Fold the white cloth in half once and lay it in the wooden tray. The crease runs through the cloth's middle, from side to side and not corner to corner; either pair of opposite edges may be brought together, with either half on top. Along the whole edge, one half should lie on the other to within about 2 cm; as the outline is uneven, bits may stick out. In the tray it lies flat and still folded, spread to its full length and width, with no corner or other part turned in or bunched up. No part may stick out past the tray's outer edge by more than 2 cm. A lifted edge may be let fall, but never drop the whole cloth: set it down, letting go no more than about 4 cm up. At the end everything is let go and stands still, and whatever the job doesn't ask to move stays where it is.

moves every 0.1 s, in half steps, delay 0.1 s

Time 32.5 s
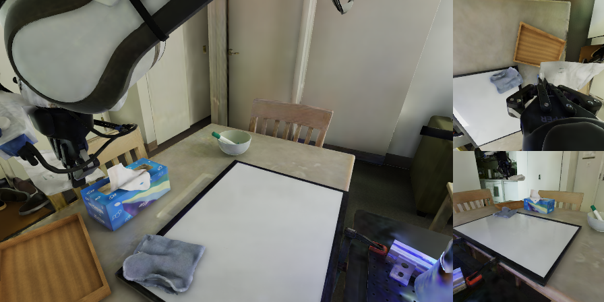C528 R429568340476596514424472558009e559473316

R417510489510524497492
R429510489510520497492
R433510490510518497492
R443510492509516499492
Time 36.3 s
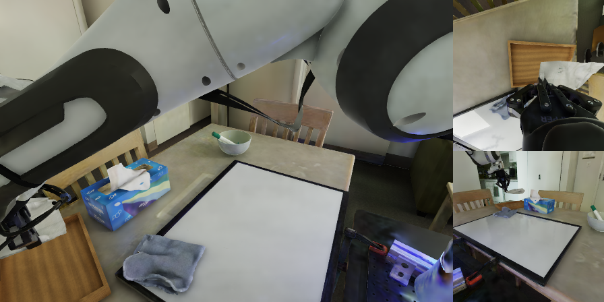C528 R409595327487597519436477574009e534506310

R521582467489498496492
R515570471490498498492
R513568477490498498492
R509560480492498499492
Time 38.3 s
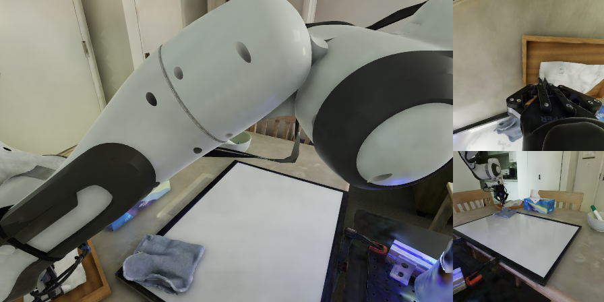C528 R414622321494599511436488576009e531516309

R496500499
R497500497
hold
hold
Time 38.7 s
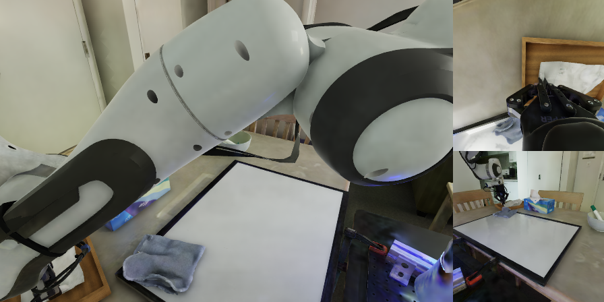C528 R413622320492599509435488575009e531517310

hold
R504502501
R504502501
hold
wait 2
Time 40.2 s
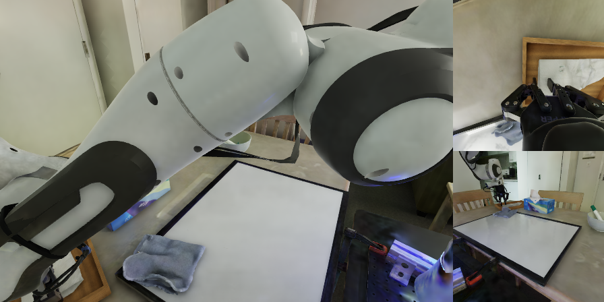C528 R413622320492599509435488575036e531517310

R502496501
hold
hold
hold
hold
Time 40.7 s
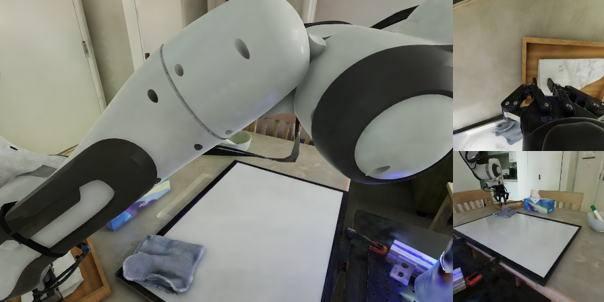C528 R414622320492599509435488575036e531516310

R504456495501500498521
R508412490500500500521
R525374473501500498540
R546356455501500496540
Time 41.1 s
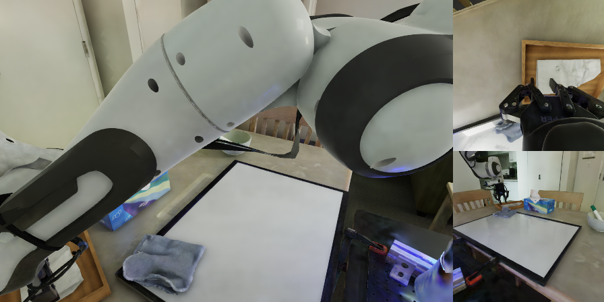C528 R412616320490599509435487575051e532513310

R549392460500500494533
R544438473500502494525
R534480493500504494516
R523506506502506494508
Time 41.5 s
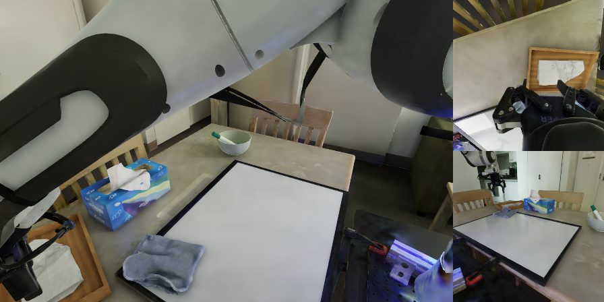C528 R416599314490599508434487574085e537501307

R514512507502504494500
R508508503
hold
hold
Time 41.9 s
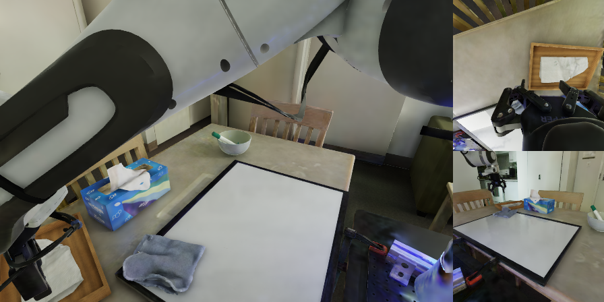C528 R418601315492599509434488574089e538499307

hold
hold
R496498501
R495498502
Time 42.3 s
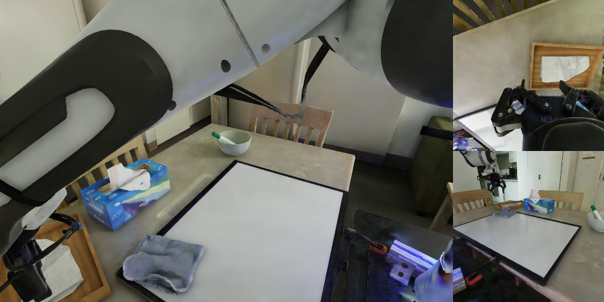C528 R419601314492599509435488575089e538499307

R495500502
R495502502
R496504501
R496504501
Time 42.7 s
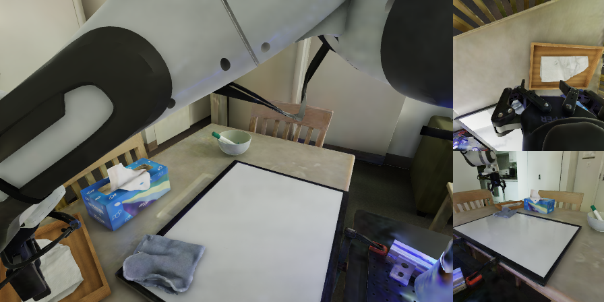C528 R419600314492599509435488575089e538499307

R496504501
R497504501
hold
hold
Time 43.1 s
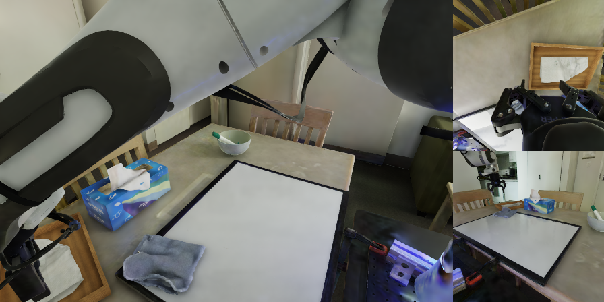C528 R418600314492599509435488575089e538500307

hold
hold
hold
hold
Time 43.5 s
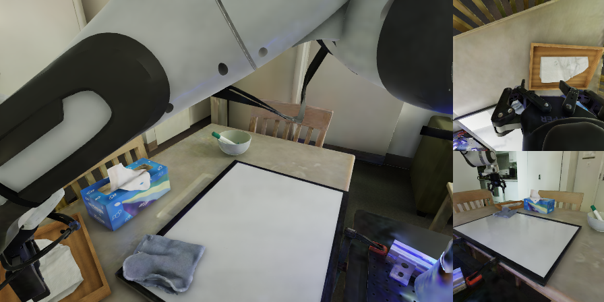C528 R418601314492599509435488575089e538500307

hold
hold
hold
hold
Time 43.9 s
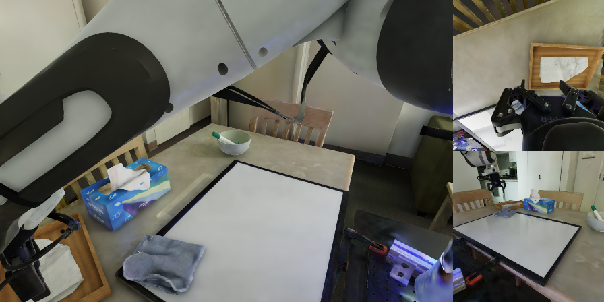C528 R418600315492599509435488575089e538500307

hold
hold
hold
hold
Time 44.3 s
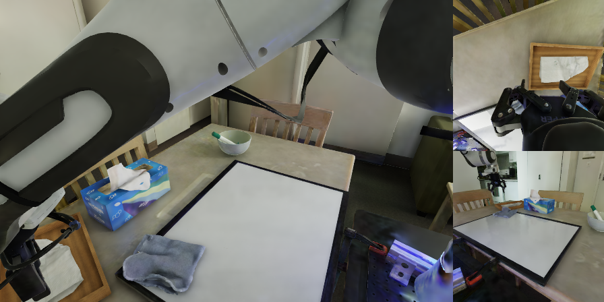C528 R418600315492599509435488575089e538500307

done
